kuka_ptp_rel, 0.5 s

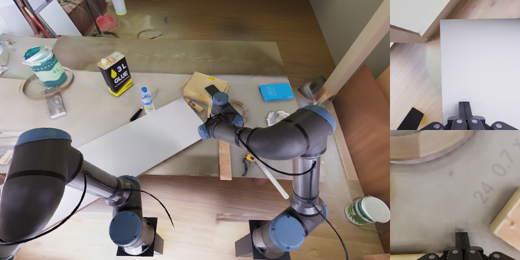R joints -56 -120 -102 -46 91 90, 579 -66 19, 2 0 -100, -83 -56 -2, 2. L joints 14 -104 -124 -44 90 -21, 14 782 29, 0 0 -100, 81 58 0, 0. Camera -119 47 1057, 56 0 -83, 2 -100 1

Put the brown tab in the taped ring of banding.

R: PTP_REL {A1 0.13, A2 0.65, A3 -1.35, A4 1.24, A5 -0.33, A6 20.77}
R: GRIP(0.0)
L: PTP_REL {A1 0.00, A2 -0.01, A3 0.01, A4 0.12, A5 -0.05, A6 0.00}
